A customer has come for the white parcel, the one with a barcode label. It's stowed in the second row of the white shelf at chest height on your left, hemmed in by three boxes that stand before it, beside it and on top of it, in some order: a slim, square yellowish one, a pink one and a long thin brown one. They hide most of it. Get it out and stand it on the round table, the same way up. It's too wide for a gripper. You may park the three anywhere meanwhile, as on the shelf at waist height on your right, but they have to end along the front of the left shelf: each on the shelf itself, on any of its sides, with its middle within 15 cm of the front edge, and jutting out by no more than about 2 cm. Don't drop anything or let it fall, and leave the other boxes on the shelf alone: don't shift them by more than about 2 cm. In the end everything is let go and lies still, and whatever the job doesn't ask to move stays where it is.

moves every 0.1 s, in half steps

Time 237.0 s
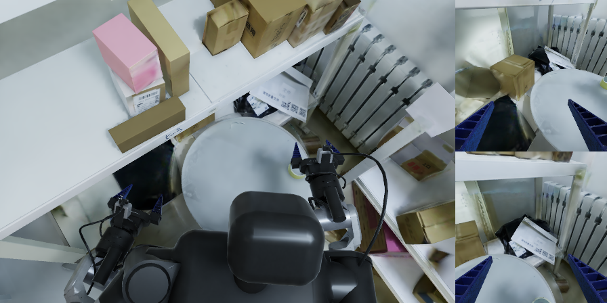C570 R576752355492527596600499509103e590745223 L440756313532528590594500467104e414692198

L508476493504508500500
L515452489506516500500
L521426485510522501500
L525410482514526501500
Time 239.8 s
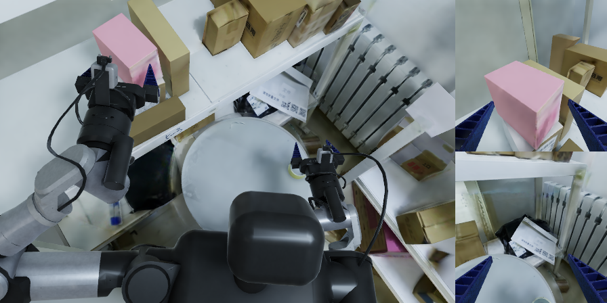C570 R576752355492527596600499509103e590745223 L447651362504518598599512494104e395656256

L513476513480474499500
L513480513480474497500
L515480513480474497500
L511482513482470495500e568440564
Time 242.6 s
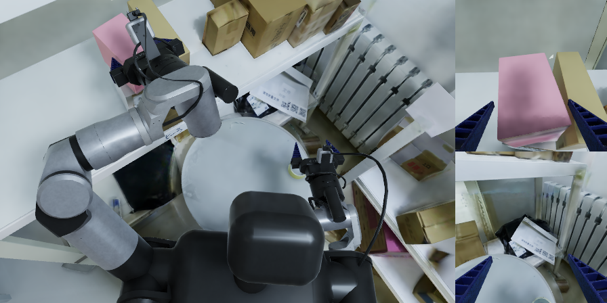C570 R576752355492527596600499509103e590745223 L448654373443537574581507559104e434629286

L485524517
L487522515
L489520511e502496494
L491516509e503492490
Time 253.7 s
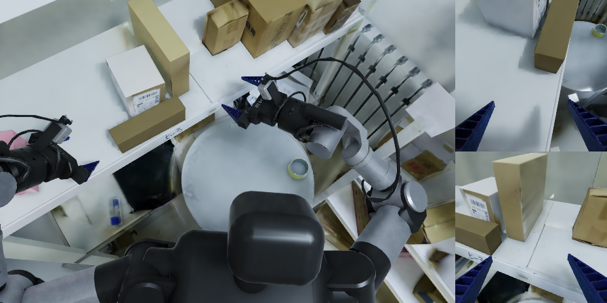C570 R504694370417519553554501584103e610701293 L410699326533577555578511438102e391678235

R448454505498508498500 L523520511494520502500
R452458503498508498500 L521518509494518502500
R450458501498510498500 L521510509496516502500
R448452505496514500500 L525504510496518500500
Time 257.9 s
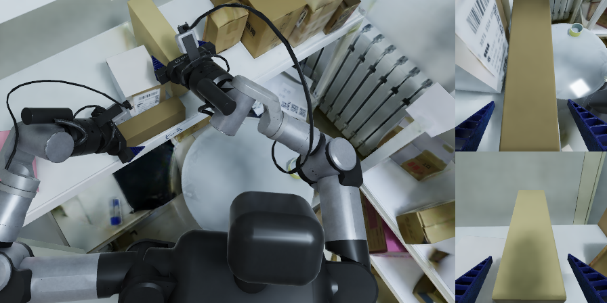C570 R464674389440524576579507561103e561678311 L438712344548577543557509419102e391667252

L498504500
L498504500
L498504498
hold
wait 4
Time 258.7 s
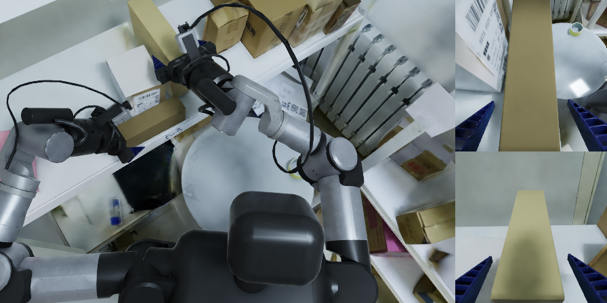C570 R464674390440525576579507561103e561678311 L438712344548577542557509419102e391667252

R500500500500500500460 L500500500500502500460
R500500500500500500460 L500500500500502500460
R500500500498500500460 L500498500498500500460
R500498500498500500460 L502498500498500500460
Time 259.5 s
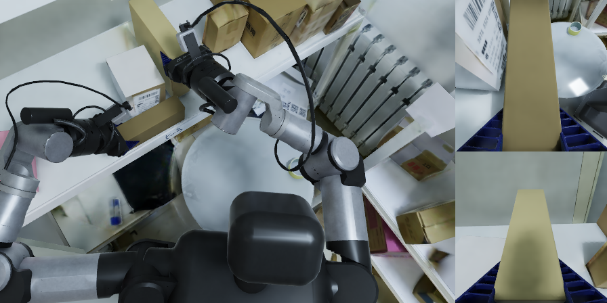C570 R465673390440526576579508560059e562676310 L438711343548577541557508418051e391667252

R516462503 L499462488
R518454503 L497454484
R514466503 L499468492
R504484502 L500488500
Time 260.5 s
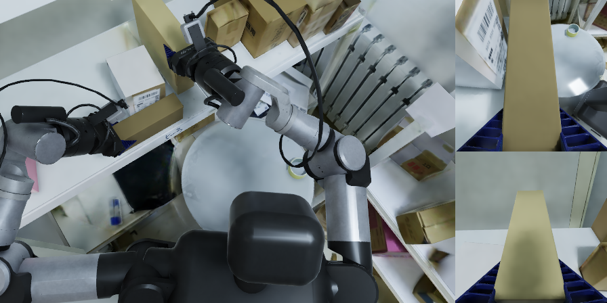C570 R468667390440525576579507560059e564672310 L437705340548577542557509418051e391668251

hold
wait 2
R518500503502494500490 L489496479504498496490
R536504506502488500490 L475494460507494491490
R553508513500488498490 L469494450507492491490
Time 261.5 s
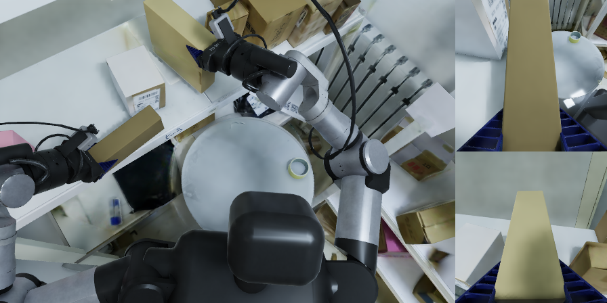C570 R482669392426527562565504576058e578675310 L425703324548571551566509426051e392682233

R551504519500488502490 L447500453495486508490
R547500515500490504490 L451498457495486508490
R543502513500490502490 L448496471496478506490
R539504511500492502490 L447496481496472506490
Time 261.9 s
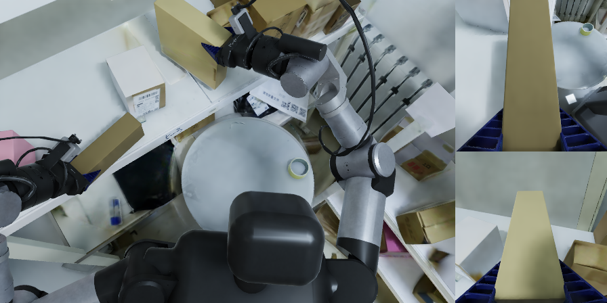C570 R491669395421525556558503581058e582678309 L414702317537575555576510435051e393683226

R537504512500492502490 L456496497498468504490
R535504510500492502490 L465494512500464502490
R531506510498494502490 L476492526502466502490
R527508508498494502490 L482494531504468502490
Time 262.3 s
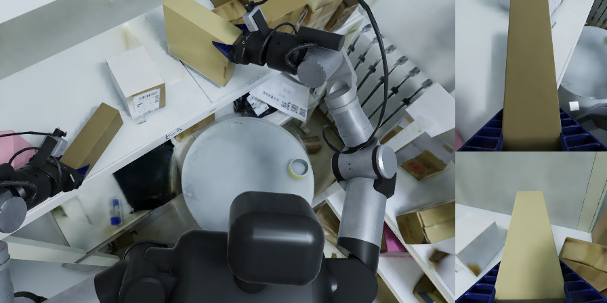C570 R497669397418524551553503585058e584679309 L407701320521574563590511458051e394682223

R522512507500494502490 L486498533504472500490
R518514505500494502490 L490500531504474500490
R514516503 L490504527504476502490
R514516503498496502490 L492510525502480502490
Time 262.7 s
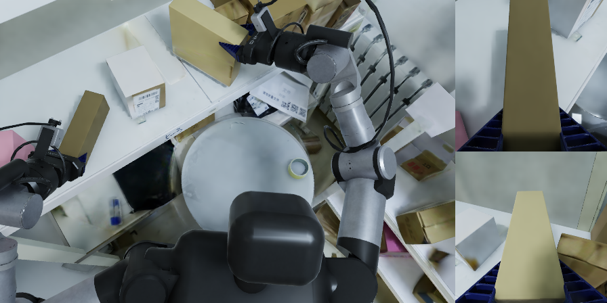C570 R501672398416523548550502586058e584680309 L404701327508572569597511477050e395680223

R510518501 L493516520502484500490
R508518503 L497518516502488500490
R504518500498496502490 L497522510500492500490
R502516500 L496522506500494502490
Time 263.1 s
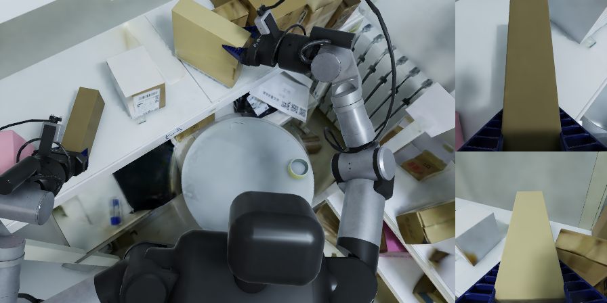C570 R503675398415523547548502587058e585682309 L403704330502571571598511486050e395679224

R502516500 L496520504
R500510498 L500512504500498500490
R498506498 L498510502
R498506498 L498512500
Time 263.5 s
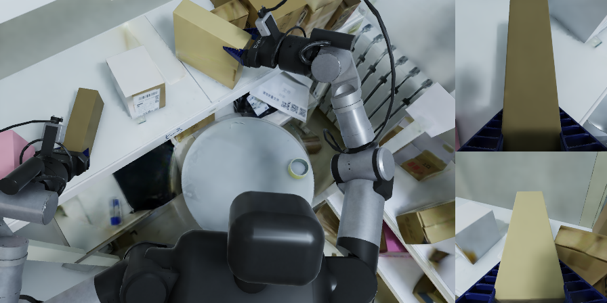C570 R503677398415523547548503587058e585683309 L402706331501570571599511487050e395679223

R498510498 L498514500
R498510498 L500512500
R496510498 L500512500
R496510498 L498512500
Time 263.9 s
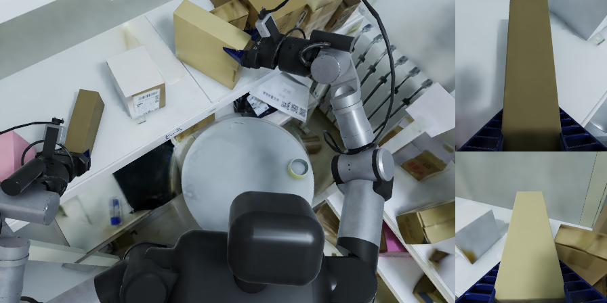C570 R503678398414522547549503587058e585684309 L402708331501570571599511487050e395680222

R496508498 L500508500
R498508498
R498508498
R498508498
R498508498
R498508498
R498506498
R498506498
R498506498
R498504498
R500504498
hold
R500502498500500498540 L500500500498498500540
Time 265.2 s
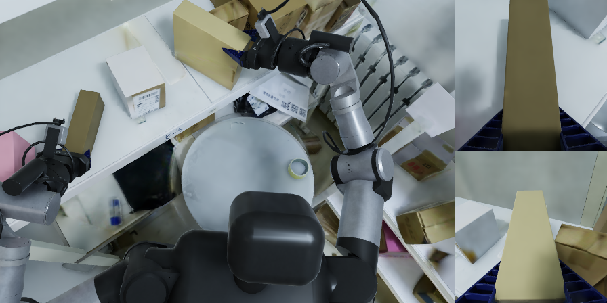C570 R503678398414523546548503588061e585684309 L402709331501571571599511488053e395680222

R500500500500500498540 L500500500498498500540
R510472497502500500539 L502482496500500500540
R522442495502500502519 L501464490502500500526
R516438493500504502505 L499462492502500500512
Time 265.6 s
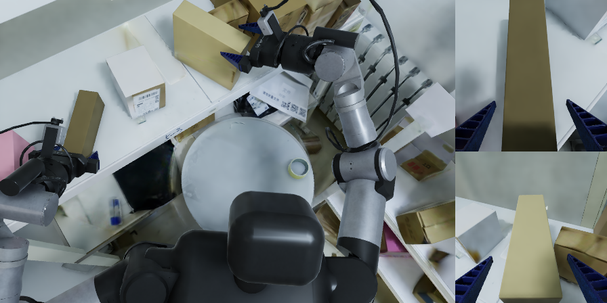C570 R504673397414523546548504588102e586681309 L402705329501571570599511488100e395679223

R503450492498506500500 L500470496
R474436474492516501500 L503452492
R451416461484528505500 L507430486
R439420454488526505500 L510440503512504499500
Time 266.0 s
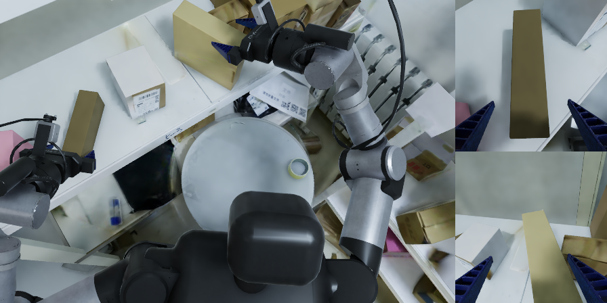C570 R498661392421526556560515578103e587674308 L403696327501570571598511487103e394677224

R447440461490522503500 L513462521520508499500
R473468480496512500500 L509484515512504497500
R473480484494516504500 L509492519512506497500
R465488486487528511500 L514492531520510497500
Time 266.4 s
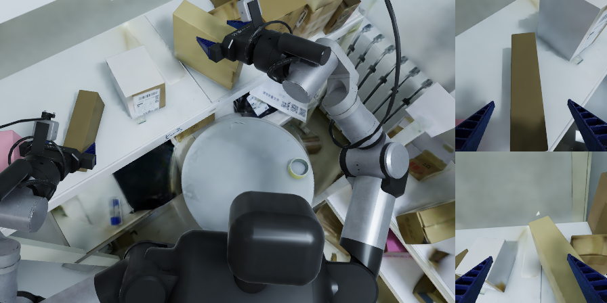C570 R492655388430528565571524566103e584667308 L406692332506562578598512482103e394680224

R452492477491526513500 L516496537524510496500
R459506483491526513500 L518498537524512496500
R463522486491526515500 L518500537522512495500
R463524488493526516500e463520510 L518500537522512495500
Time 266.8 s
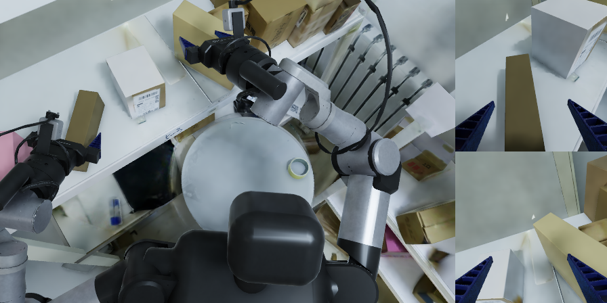C570 R484658386442526577580538547103e578666309 L409691339515547587596514476103e395688223

R465536492493526516500e459530511 L518502537520512495500
R468540494493528518500 L516502535518512495500
R472548498495528518500 L512498533516510495500
R470552498495526520500 L512498531516510493500
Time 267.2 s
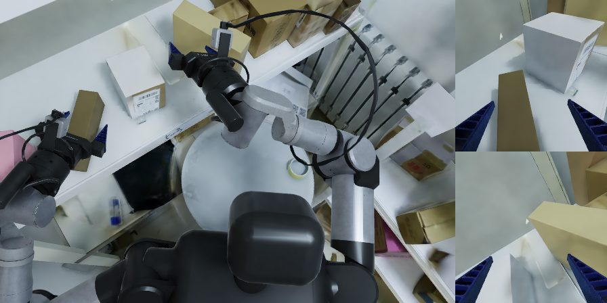C570 R477667385456523587581552528103e568673310 L413691346524535590594516469103e395693225

R472556500493524522500 L512496529512512495500
R472554498494520524500 L508498528510512495500
R476548500492516527500 L508494526506512498500
R478544501490512527500 L508494524502512500500
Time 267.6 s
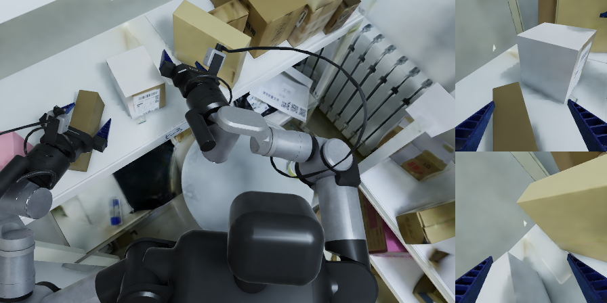C570 R472677385464520591572568513103e560682310 L415691352533530590591516461103e394696230

R482538503488506529500 L507494522498512502500
R484538501486504529500 L505500520496510502500
R486532501486502529500 L503500520496508502500
R482528499486498529500e510516499 L503502518496508502500
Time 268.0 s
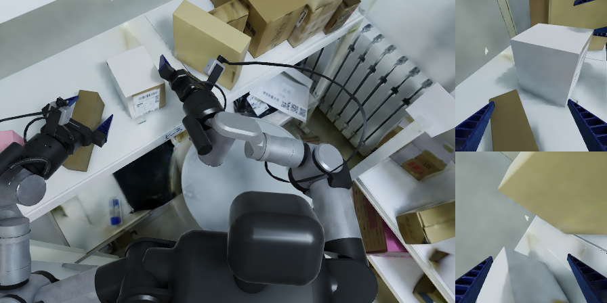C570 R467686384461522589556583504103e558689310 L416691355539532586587518454103e392694236

R486524501484496529500e518510501 L503502518496506502500
R488520501486494525500 L503504516496504502500
R490520501484494525500 L503504514496506502500
R490518501482492525500 L503504514496506500500
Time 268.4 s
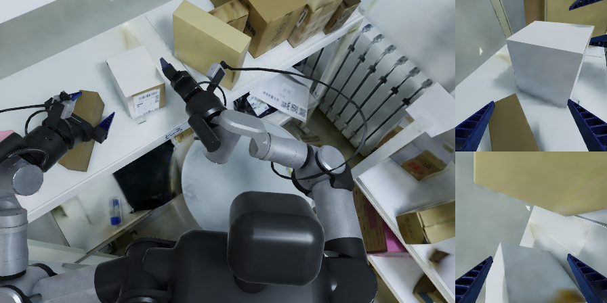C570 R464691384452525584539592495103e561693310 L417692358542535584584519450103e391691240

R490514501480490525500 L503504514496504500500
R494514502480492525500e522504501 L503504512496504502500
R496510504479494523500e522498503 L503502512
R494512502483492517500 L501502510498502500500
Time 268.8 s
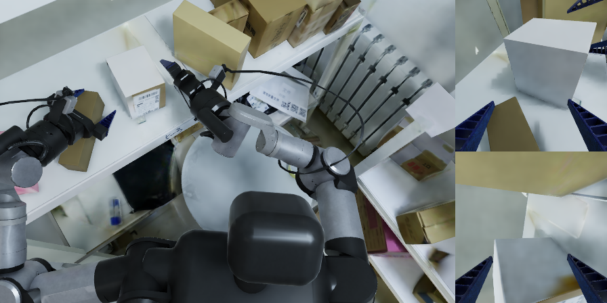C570 R461695383442528576524596483103e564695309 L417693360544538582583519447103e390689243

R498504502491494511500 L500500506
R502504506489496509500 L500500506498502500500
R498502504487494513500 L503500508498502502500
R502502506489496511500 L501500508
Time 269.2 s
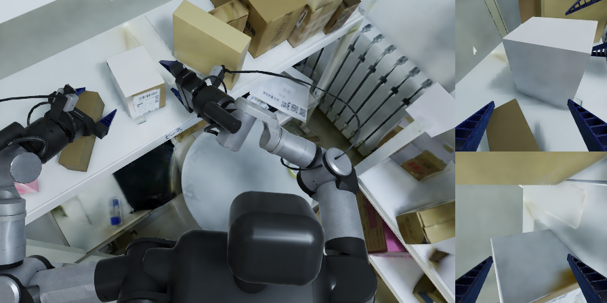C570 R460697382436530571517595475103e565696309 L418694362545539581582519446103e390688245

R502504504487496509500e514486503 L500500506498502500500
R498502502485494511500e512482505 L501502508498502500500
R498502506487494511500 L503502508498502502500
R500502506490496507500 L503500508
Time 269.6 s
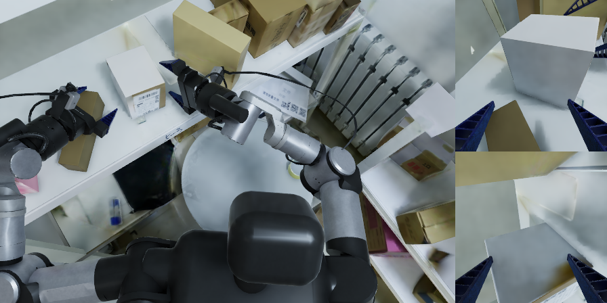C570 R459699382430533564512593465103e567695310 L418695363545541579581519444103e390687246

R504496506 L500498504
R504492506
R502492504 L500496502
R502492504 L500496502
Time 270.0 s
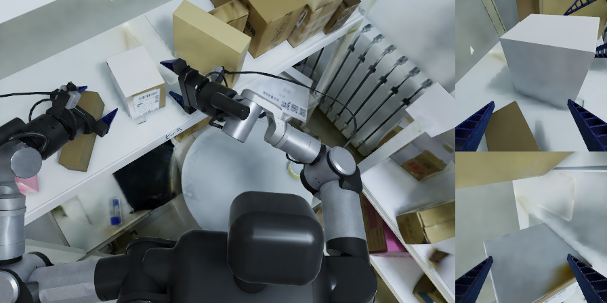C570 R459699382430533563512593464103e567694310 L418695363545541579580520444103e390687247

R502492504
R502494504
hold
hold
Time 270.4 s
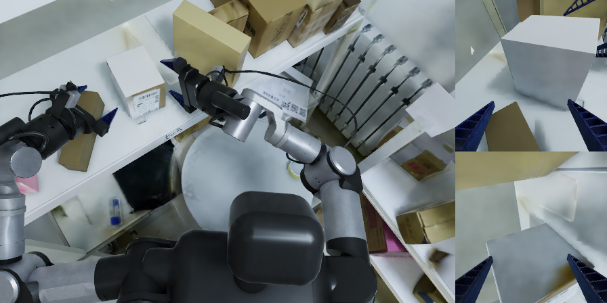C570 R459698383430533564511593464103e567694310 L418695363545541579581519444103e390687247

hold
hold
R498502504500500500467 L504502506498500500460
R495504510500500500467 L509506511498500500460
R491506509498498500480 L513508513500500500460
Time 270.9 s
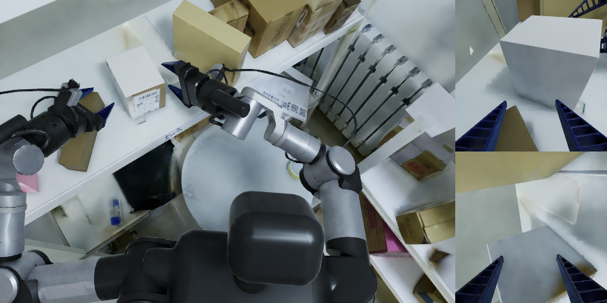C570 R459698384430533564511593465072e566694310 L419695365545541579581519444063e390685248

R488508507 L513508513500500500460
R488508507 L517506513500502500460
R486508503 L517506513500500500460
R486504501 L515506513500500500476
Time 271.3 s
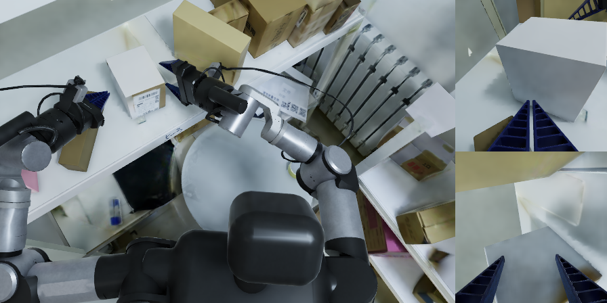C570 R457699386430533563511593464071e564693310 L422696368545540580581519444003e389684250

R486504497e496484502 L517508511500502502494
R484502495e496482502 L517506511
R488504495 L519504509
R483502491 L521504509
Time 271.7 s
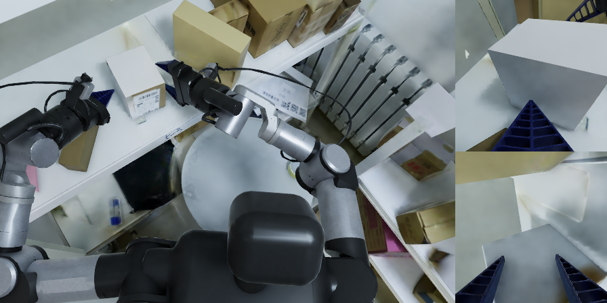C570 R454699385430533563511593464071e562691310 L425697370545540579581519444000e389682251

R477502487 L523504511
R479502487 L519504509
R485502489 L514504505
R485500487e500484502 L514502501
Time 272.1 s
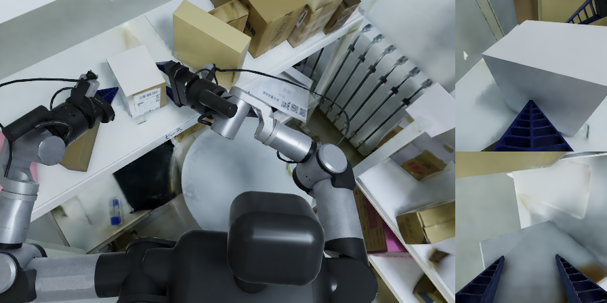C570 R453699385431533564511593464071e561690310 L427697372545540580581519445000e390680253

R485498485e502482502 L512500499
R489486483 L514488497
R493476482 L518476495
R495464480 L520464495
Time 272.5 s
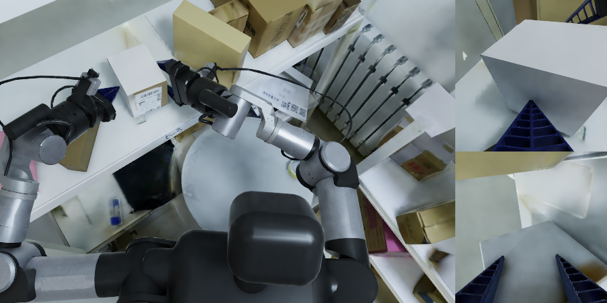C570 R454696385432534565511592463071e562687310 L429695372545541579581518445000e390679253

R497460478 L520460495
R495464478 L518464495
R491470481 L516470495
R487482483 L512482497
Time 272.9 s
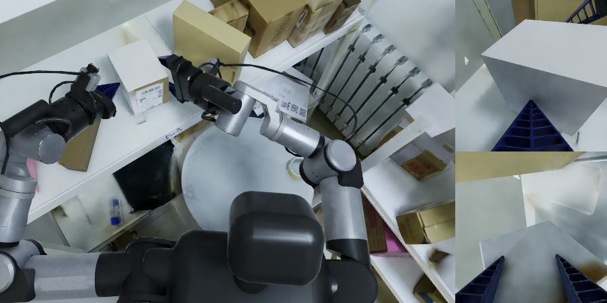C570 R455691384432534565511592464071e564684311 L431689371545541579581519445000e390677254

R485490483 L510490497
R485494483 L508494497
R485494483 L508494497
R485494483 L508494497
R485494483 L508494497
R485496483 L508494499
R485496483 L508496499
R485496483 L508496497
R485496485 L508496497
R485496485 L508496499
R485496485 L508494499
R485496485 L508494499
R508496475502504502500 L530498496502510498500
R532498466506512500500 L550500493504518498500
